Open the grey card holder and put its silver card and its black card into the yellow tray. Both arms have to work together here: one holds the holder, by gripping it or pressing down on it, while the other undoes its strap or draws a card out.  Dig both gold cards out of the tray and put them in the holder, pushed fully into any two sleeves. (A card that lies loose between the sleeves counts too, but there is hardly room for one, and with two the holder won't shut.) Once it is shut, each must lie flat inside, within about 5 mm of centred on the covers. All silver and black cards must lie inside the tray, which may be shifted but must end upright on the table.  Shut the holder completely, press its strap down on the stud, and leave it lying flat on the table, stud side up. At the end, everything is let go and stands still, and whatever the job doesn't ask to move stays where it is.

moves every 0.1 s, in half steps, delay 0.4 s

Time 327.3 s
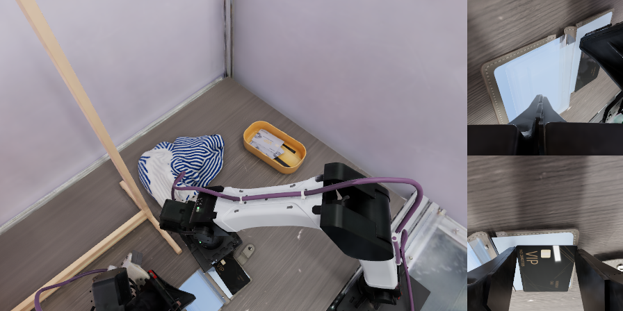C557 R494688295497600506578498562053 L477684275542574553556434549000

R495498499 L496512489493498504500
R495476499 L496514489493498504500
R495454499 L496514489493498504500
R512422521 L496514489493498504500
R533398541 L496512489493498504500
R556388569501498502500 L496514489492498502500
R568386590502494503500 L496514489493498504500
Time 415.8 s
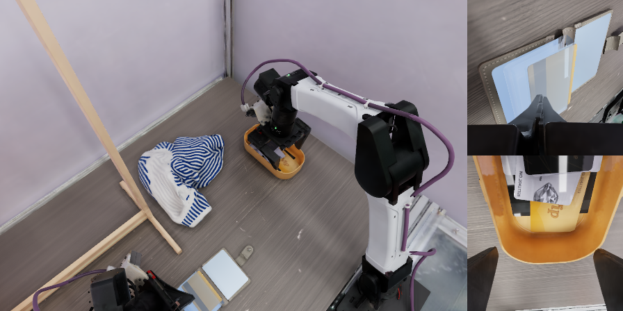C557 R537675362501600508572494569087 L477684275542574553556433549000

R493530508 L499512491493498504500
R492522509 L499512491493498504500
R493520508 L499514491493498504500
R494522506 L499512491493498504500
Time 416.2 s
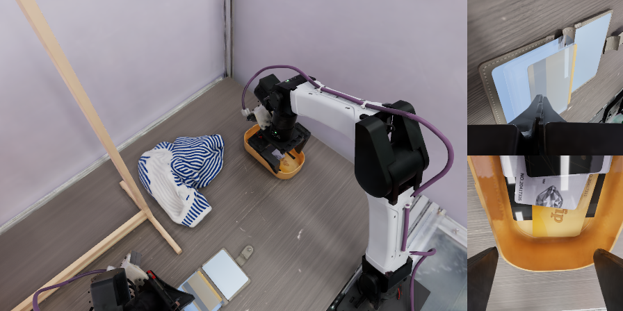C557 R538679361501600507573495568087 L477684275542574553556433549000

R496526505 L499514491493498504500
R497524502 L499512491493498504500
R496524505 L499512491493498504500
R497526502 L499512491493498504500
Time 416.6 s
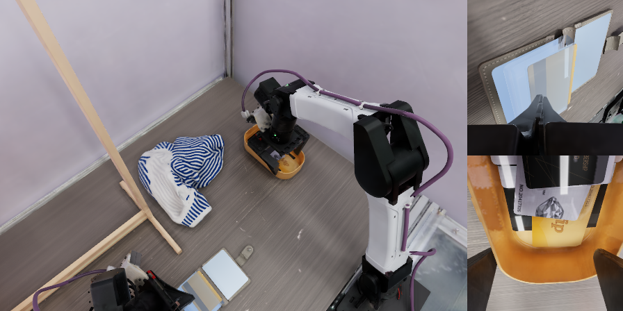C557 R537681361500600509573494568087 L477684275542574553556433549000

R498524501 L499512491493498504500
R498522501 L499512491493498504500
R498520501 L499512491493498504500
R497518499 L499512491493498504500
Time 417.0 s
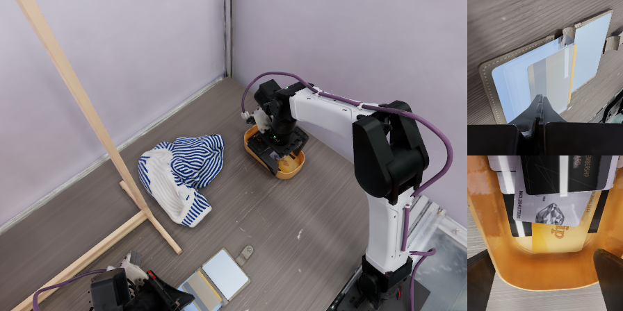C557 R537683362499599510573494568087 L477684275542574553556433549000

R497518499 L499512491493498504500
R497518499 L499512491493498504500
R499516498 L499514491493498504500
R499512498 L499514491493498504500
